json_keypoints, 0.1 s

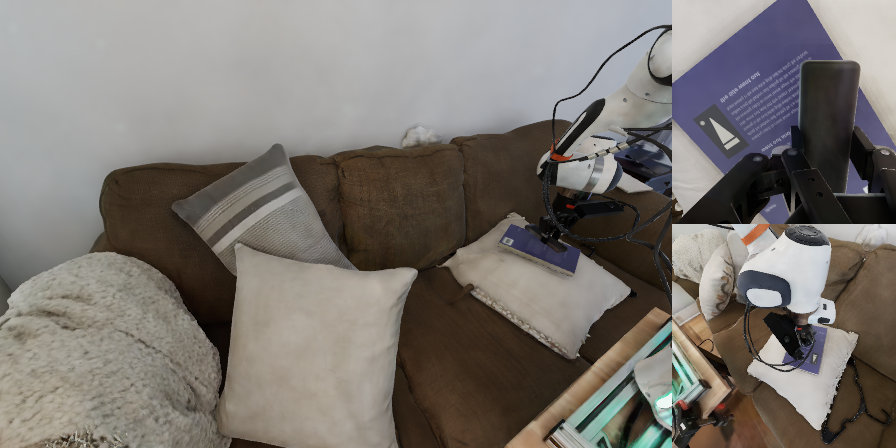R 429 -372 241, -3 1 -100, 26 96 0, 38. Camera 67 704 859, 69 -44 -57, -51 -86 5
{"arm": {"points": [432.6, -372.5, 360.9, 421.7, -399.8, 240.9, 437.2, -343.4, 240.9]}}

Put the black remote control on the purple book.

{"arm": {"points": [440.7, -391.8, 340.7, 438.3, -400.8, 220.7, 442.6, -381.3, 220.8]}}
